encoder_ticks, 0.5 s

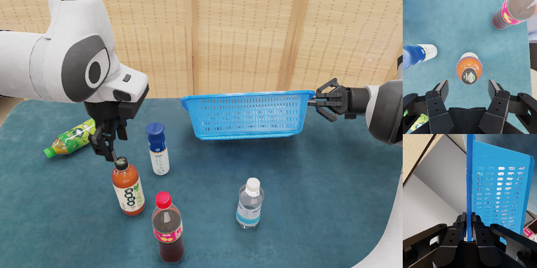R joints -20 61 -9 -70 79 67 -42, 659 -290 181, 2 100 -1, -74 0 -67, 6. L joints -5 -22 -3 -151 -1 129 47, 395 193 246, 0 0 -100, -99 15 0, 59. Camera -81 -26 756, 71 5 -70, 5 -100 -1
1815,2744,1947,1253,2944,2816,1571,6,1990,1799,2014,335,2033,3514,2577,59

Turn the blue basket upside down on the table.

1815,2744,1945,1259,2948,2819,2209,0,1989,1799,2013,336,2032,3514,2577,59
